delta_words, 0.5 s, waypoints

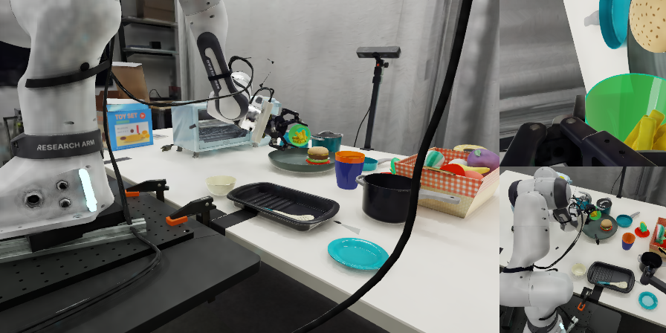R 185 199 1078, 94 34 3, -34 94 -1, 78. Camera 296, 0 28 96, 100 0 0

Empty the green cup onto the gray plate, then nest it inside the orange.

R left 1 down 9 near 3 tipaway 17 cw 5 tipleft 1 close 40
